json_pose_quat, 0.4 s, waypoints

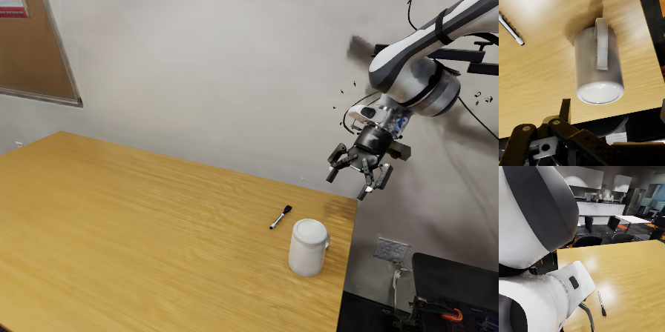R 418 -222 190, 35 52 -78, -83 56 0, 88. Camera 442 378 610, 30 -80 -53, -94 -34 -1
{"arm": {"position": [0.418, -0.222, 0.190], "rotation": [0.292, -0.442, 0.834, 0.155], "gripper": 0.088}}

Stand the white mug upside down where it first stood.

{"arm": {"position": [0.414, -0.219, 0.194], "rotation": [0.288, -0.438, 0.839, 0.150], "gripper": 0.089}}
